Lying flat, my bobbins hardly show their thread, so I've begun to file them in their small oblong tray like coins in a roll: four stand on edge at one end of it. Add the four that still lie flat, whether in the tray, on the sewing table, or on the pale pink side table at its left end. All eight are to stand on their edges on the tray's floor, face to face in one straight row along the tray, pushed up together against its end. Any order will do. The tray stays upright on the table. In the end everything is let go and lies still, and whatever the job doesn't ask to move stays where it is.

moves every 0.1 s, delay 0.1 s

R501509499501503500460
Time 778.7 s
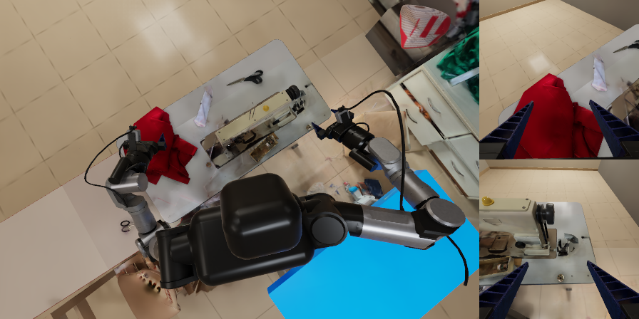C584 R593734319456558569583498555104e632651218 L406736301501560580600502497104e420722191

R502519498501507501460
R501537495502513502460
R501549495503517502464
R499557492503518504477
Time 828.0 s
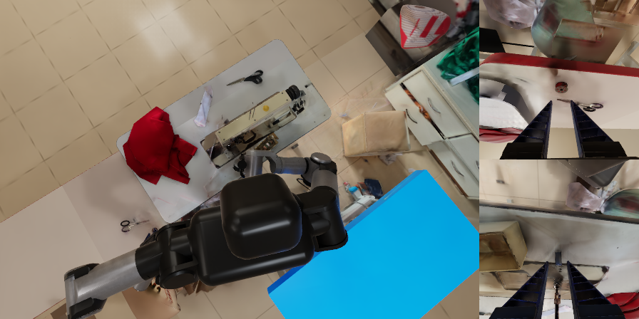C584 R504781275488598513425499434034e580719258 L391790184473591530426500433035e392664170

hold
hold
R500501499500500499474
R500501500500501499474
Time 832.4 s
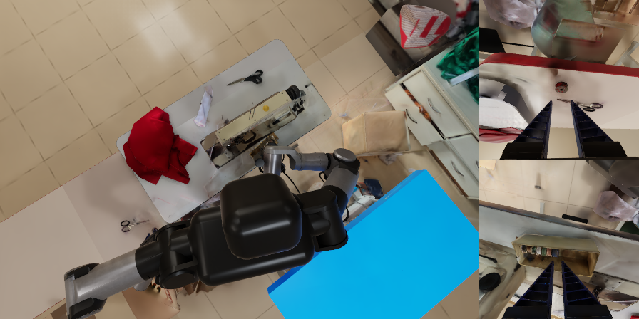C584 R533773287501597523429517432015e599707260 L391790184473591530426500433035e392664170

R497487504491501511500
R499495503495501506500
R501498503
hold
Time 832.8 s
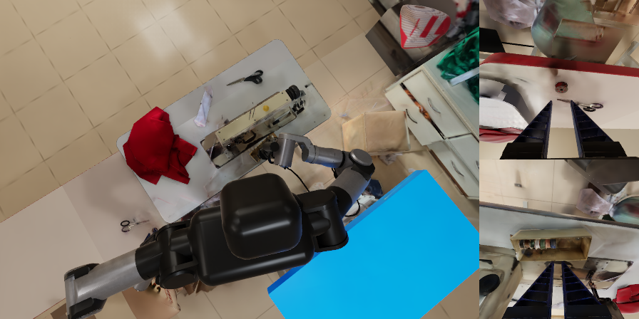C584 R532769288488598513427500432015e607701259 L391790184473591530426500433035e392664170

hold
hold
L500506499
L500511499
L499516500
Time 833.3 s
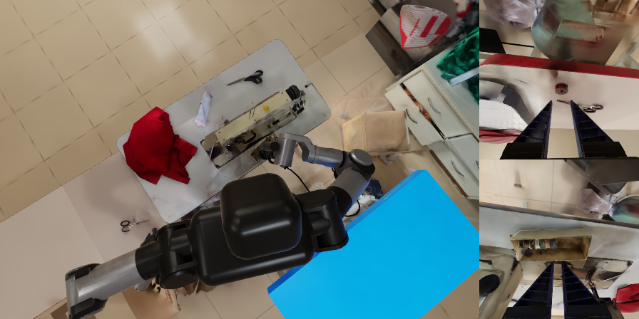C584 R532769288488598513427500432015e607701259 L391791184473591530426501433035e393666169

L499518500
L499513500
L499507500
L499503500
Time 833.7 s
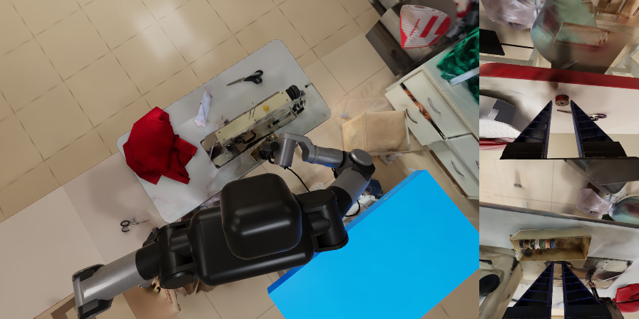C584 R532769288488598513427500432015e607701259 L391797184473591530426501433035e394671167

L500501500
hold
hold
L499500499499500500487
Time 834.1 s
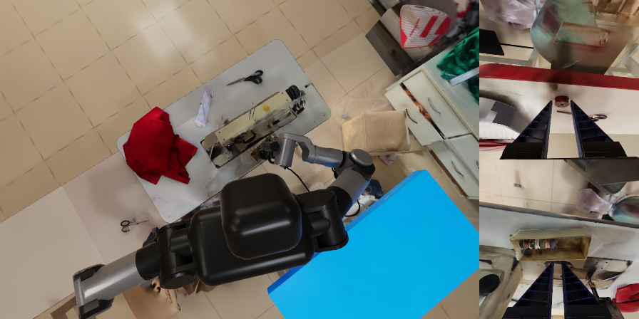C584 R532769288488598513427500432015e607701259 L391797184473591531426501433035e394671167

L499500499499500500487
L500500501500500500492
hold
hold
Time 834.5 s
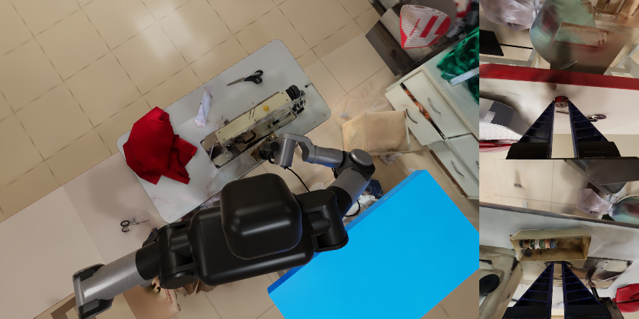C584 R532769288488598513427500432015e607701259 L391797184473592530426500432026e394670168

hold
L502492502500499499506
L505484504500498498500
L518472514500493492500
L531465523501488485500
L542467533501486481500
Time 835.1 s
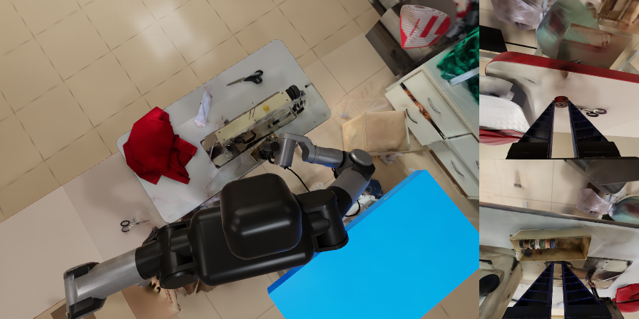C584 R532769288488598513427500432015e607701259 L397787190481594529434509426026e391661174

L547473536500485480500
L551479542501484479500
L551485542501485479500
L552491544501485479500
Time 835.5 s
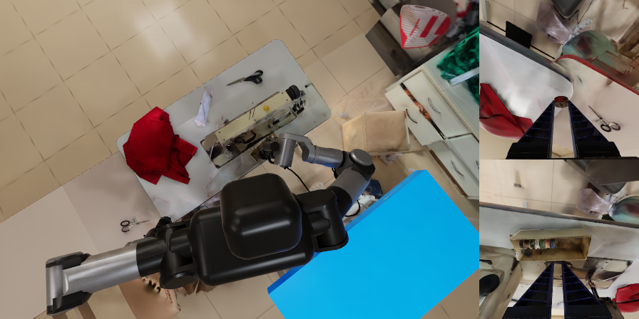C584 R532769288488598513427500432015e607701259 L415779202500597526455523414026e389652183

L551495544500485479500
L553498545501486479500
L552500545501486479500
L551501545501486479500
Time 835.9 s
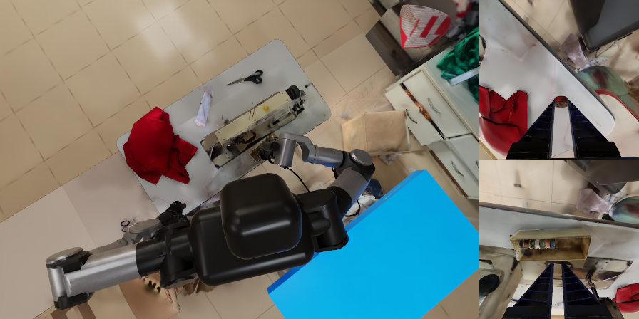C584 R532769288488598513427500432015e607701259 L437778219524593527484531406026e388657184

L549501545501486480500
L550500544500486479500
L550499543500486479500
L549499543500485479500e511549501
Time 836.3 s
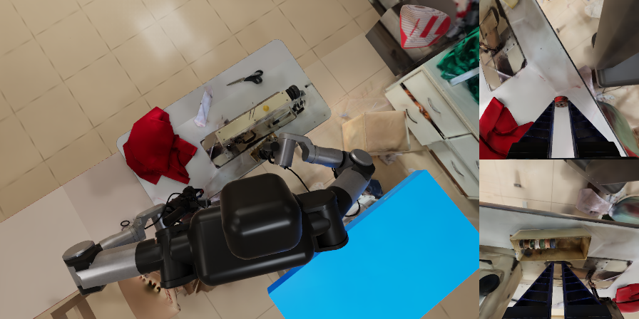C584 R532769288488598513427500432015e607701259 L459778237545582534514531406026e389674185

L550498542500485479500e516551500
L548498543500485479500
L548499542500485479500
L548501543499485479500
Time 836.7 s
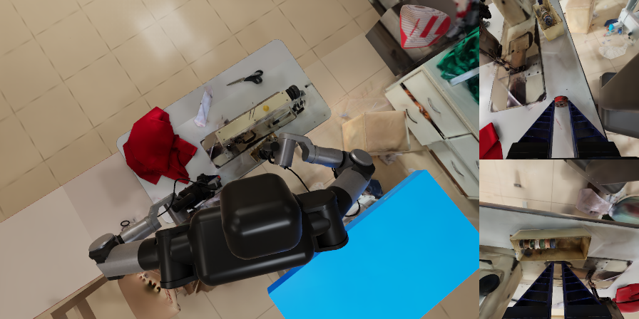C584 R532769288488598513427500432015e607701259 L480776254560566546543522412026e396695186

L549502542499485479500
L544506539499487481500
L540510534499488483500
L523515521499492490500e530525504
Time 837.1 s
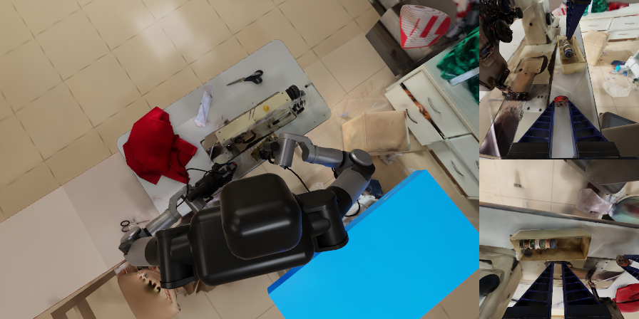C584 R532769288488598513427500432015e607701259 L501777271566547558564505423026e410714188

L509518508499496496500
L500515501
L501507499
L501503500
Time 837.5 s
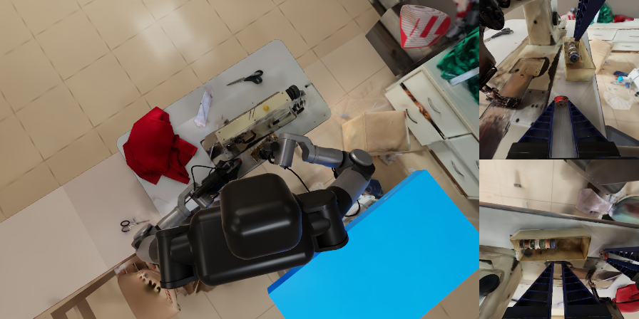C584 R532769288488598513427500432015e607701259 L505782275566544561568500427026e418720189

hold
hold
hold
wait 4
L500501499499500500514
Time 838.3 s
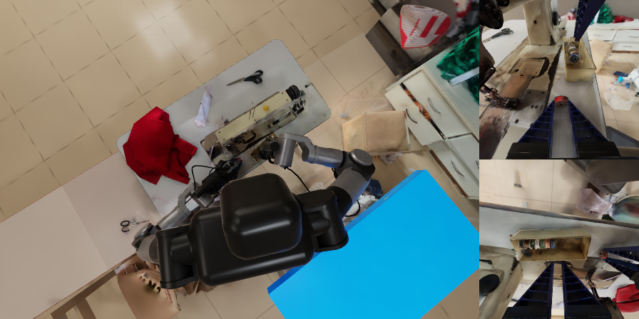C584 R532769288488598513427500432015e607701259 L505782275566543561568500427026e418720189

L500501499499500500509
L500493500
L499487501
L493477498
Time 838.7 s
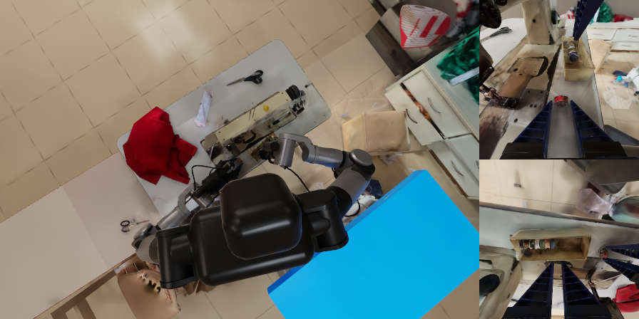C584 R532769288488598513427500432015e607701259 L505782275566544561568500426035e417720189

L486472495
L471475487499500501500
L458480481498500502500
L450484477497500503500
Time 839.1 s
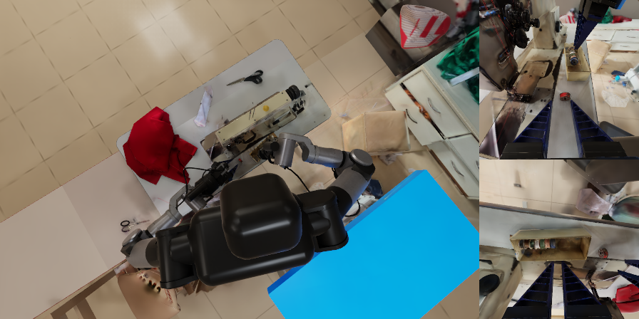C584 R532769288488598513427500432015e607701259 L496773271565546560568500426035e409712185

L451483477498500503500
L451484478498500503500
L452485477497500502500
L464488483
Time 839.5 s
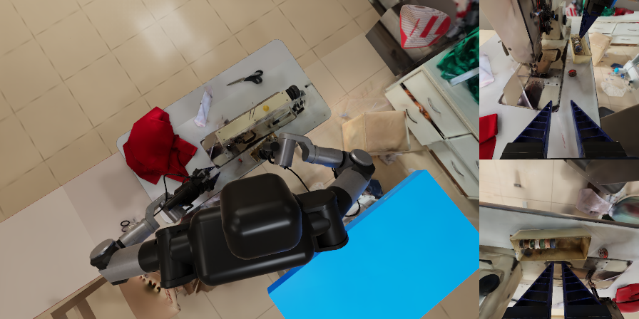C584 R532769288488598513427500432015e607701259 L475767262563551558568500426035e395691181

L476492488499500501500
L490495495
L497498498
hold
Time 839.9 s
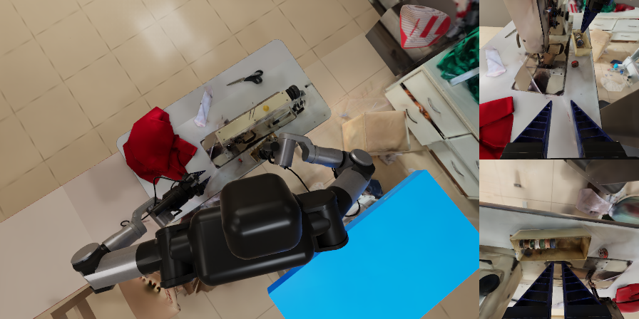C584 R532769288488598513427500432015e607701259 L466764258563553557568500426035e390679181

hold
hold
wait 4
R491500495500500500519
R481500490500500500519
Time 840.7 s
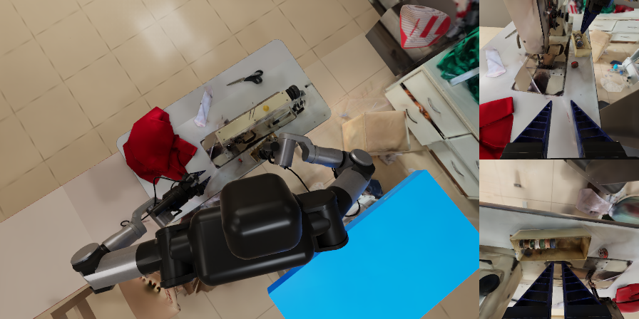C584 R532769288488598513427500432020e605702259 L466764258563553558568500426035e390679181

R461503481500499500511
R450507475
R448515472
R453521475500500500500
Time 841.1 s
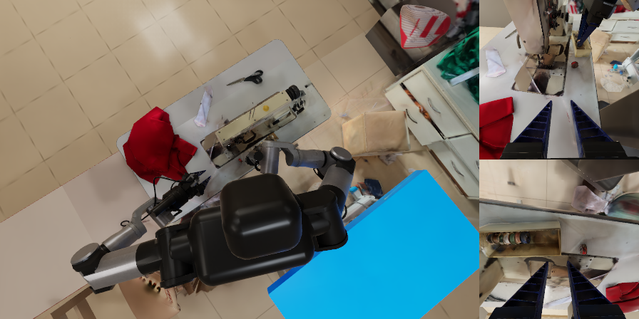C584 R516771280488598513426500432035e592710262 L466764258563552558568500426035e390679181

R470525483
R485525491
R496519497e495510487
R499511497e498509488
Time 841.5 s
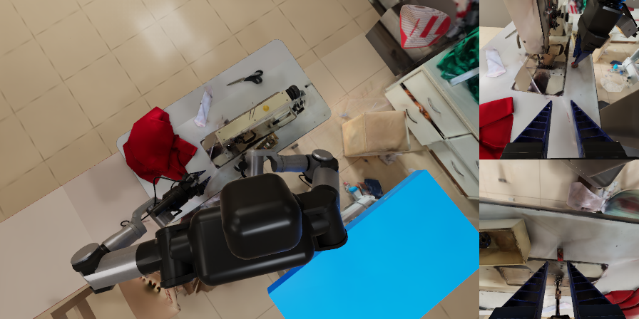C584 R505780275488598514426501432035e581717260 L466764258563552558568500426035e390679181

R500505499
hold
hold
hold
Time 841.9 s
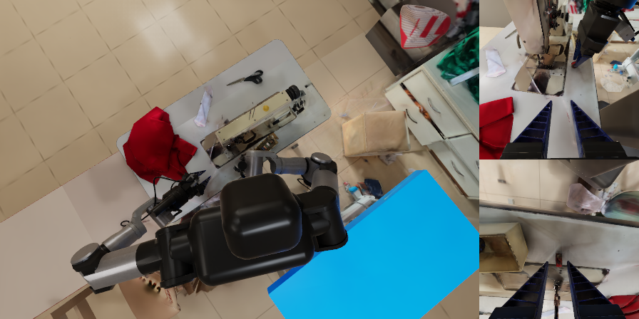C584 R505782275488598513426500432035e581719258 L466764258563552558568500426035e390679181

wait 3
R500500500500500500474
R500500500500500500474
R500500500500500500485
hold
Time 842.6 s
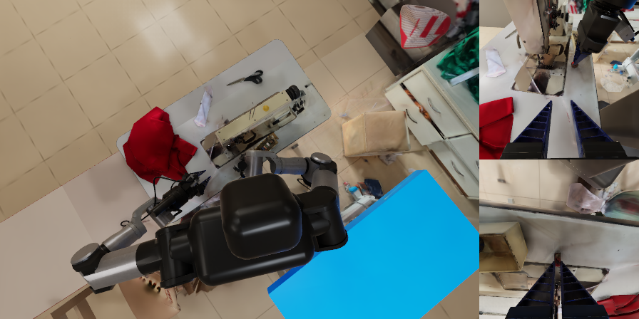C584 R505782275488598513426500432011e581719258 L466764258563552558568500426035e390679181

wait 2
R502492500
R504485501
R511477504502500499500
R518472507503500498500
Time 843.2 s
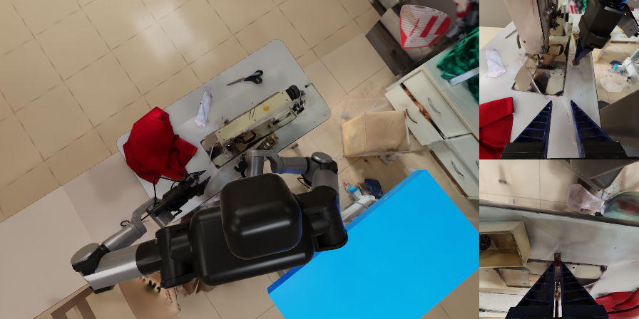C584 R506778275489598513426501432011e582718259 L466764258563552558568500426035e390679181

R523473509503499498500
R525476511504500498500
R535486516505500496500
R543494519505499495500
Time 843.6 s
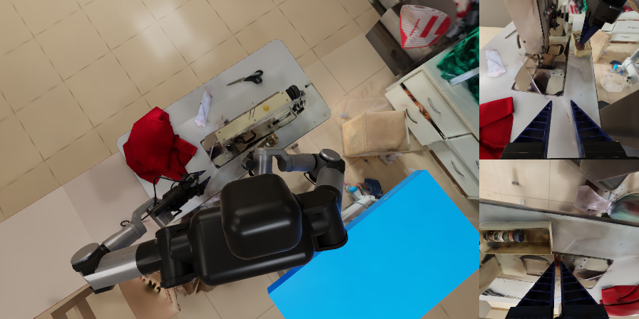C584 R517768279493598518427507432011e588713261 L466764258563552558568500426035e390679181

R538503516503500496500
R528507512502500497500
R514505506e512490501
R505501502e504494504
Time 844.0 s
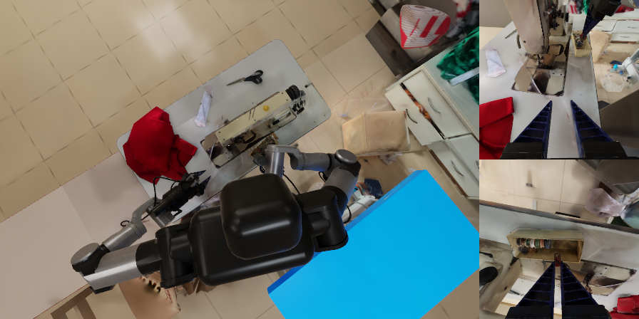C584 R530769284498597522428514432011e598708260 L466764258563552558568500426035e390679181

hold
hold
hold
R500505500503500497500
R500510500506500494500
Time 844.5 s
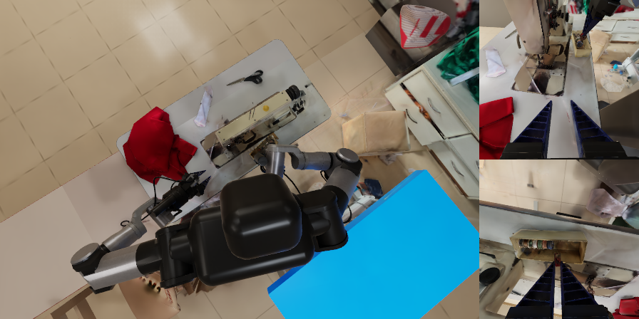C584 R530769285499597524428516433011e598707260 L466764258563552558568500426035e390679181

R499519499506500492500
R500525500507500492500
R501522500504500495500
R503517499
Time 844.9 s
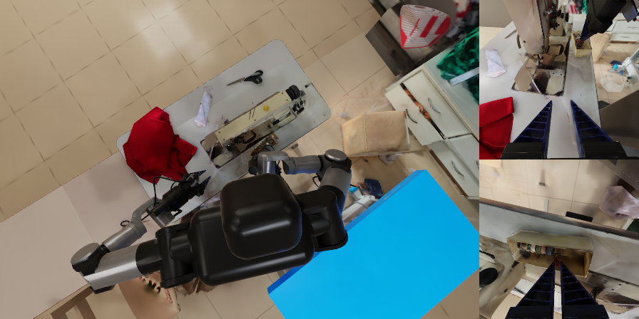C584 R530777286508594533430529435011e593712260 L466764258563552558568500426035e390679181

R504510503
R504506502
R504502502
R503501501
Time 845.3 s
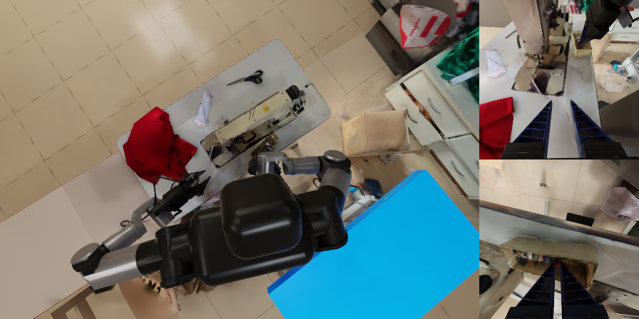C584 R531780286509594533430529435011e593712259 L466764258563552558568500426035e390679181

hold
hold
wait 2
R500500500500500500506
R500500500500500500506
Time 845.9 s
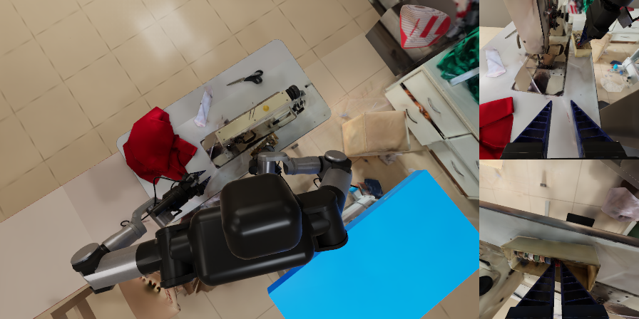C584 R532780287509594533430529435011e593712259 L466764258563552558568500426035e390679181

R500498500
R500496500
R500487501499500501500
R500479502
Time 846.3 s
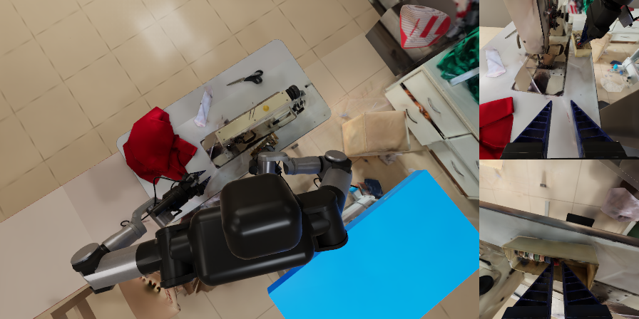C584 R532779286509594532430529435016e595711259 L466764258563552558568500426035e390679181

R502471510493500509500
R505469513486500516500
R508473520489502514500
R505482514491501511500
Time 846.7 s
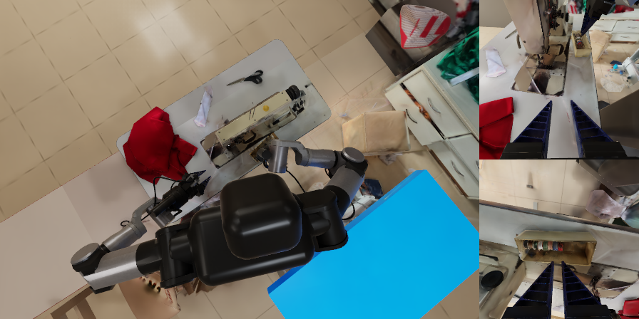C584 R533769289495598518428509432016e603703261 L466764258563552558568500426035e390679181

R503492507495501506500
R503498505
hold
hold
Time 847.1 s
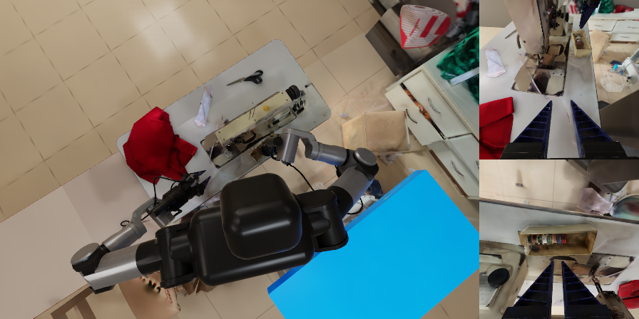C584 R534766291488598513427499432016e608698260 L466764258563552558568500426035e390679181

hold
hold
hold
hold
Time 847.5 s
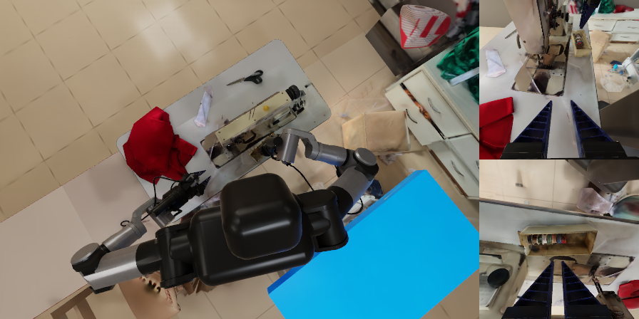C584 R534766291488598513427499432016e608698260 L466764258563552558568500426035e390679181

hold
hold
hold
hold
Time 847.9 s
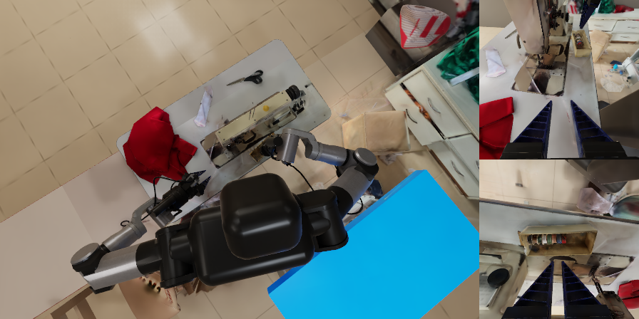C584 R534766291488598513427499432016e608698260 L466764258563552558568500426035e390679181

hold
hold
hold
hold
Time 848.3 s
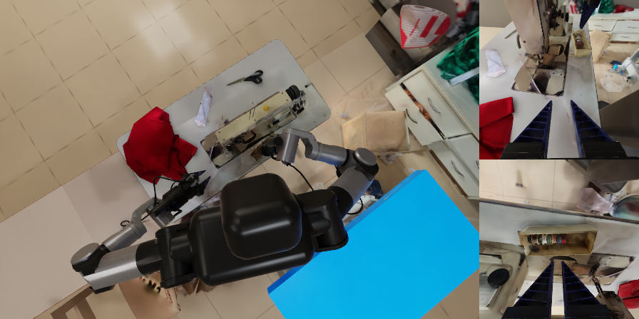C584 R534766291488598513427499432016e609698260 L466764258563552558568500426035e390679181

done
